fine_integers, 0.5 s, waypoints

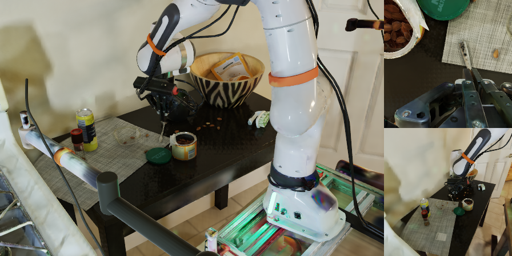R 542 -27 90, 2 2 -100, 93 36 3, 6. Camera -450 852 845, 59 -61 -52, -72 -69 0
54168,-2664,8964,17736,25874,504,618

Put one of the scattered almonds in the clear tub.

61393,7135,7387,13179,28543,-90,37
